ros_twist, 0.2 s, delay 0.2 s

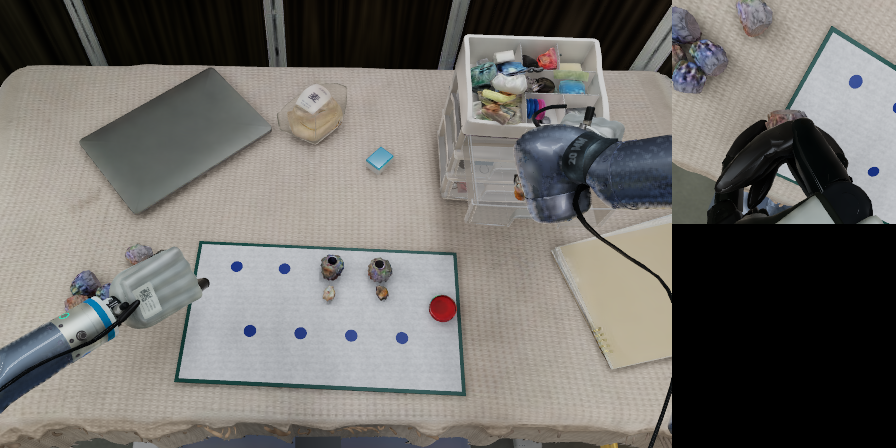R 472 -332 187, -3 21 -98, 89 -45 -12, 37, tips -17 94 116, -31 128 135, -30 80 81, -46 82 72, -61 84 62. L 332 229 84, 14 6 -99, 44 -90 0, 34, tips 22 97 113, 42 129 131, 35 83 74, 52 79 71, 66 78 58. Camera 9 -4 871, 49 -1 -87, 0 -100 1

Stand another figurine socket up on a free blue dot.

right_twist: {linear: {x: 0.000, y: 0.000, z: 0.000}, angular: {x: 0.00, y: 0.00, z: 0.00}}
right_gripper: {position: 0.043}
right_thumb: {thumb_x: 0.000, thumb_y: 0.000, thumb_z: 0.000}
right_index: {index_x: 0.000, index_y: 0.000, index_z: 0.000}
right_middle: {middle_x: 0.000, middle_y: 0.000, middle_z: 0.000}
right_ring: {ring_x: 0.000, ring_y: 0.000, ring_z: 0.000}
right_little: {little_x: 0.000, little_y: 0.000, little_z: 0.000}
left_twist: {linear: {x: 0.059, y: -0.138, z: -0.002}, angular: {x: -0.58, y: 0.91, z: 0.52}}
left_gripper: {position: 0.000}
left_thumb: {thumb_x: 0.000, thumb_y: 0.000, thumb_z: 0.000}
left_index: {index_x: 0.000, index_y: 0.000, index_z: 0.000}
left_middle: {middle_x: 0.000, middle_y: 0.000, middle_z: 0.000}
left_ring: {ring_x: 0.000, ring_y: 0.000, ring_z: 0.000}
left_little: {little_x: 0.000, little_y: 0.000, little_z: 0.000}
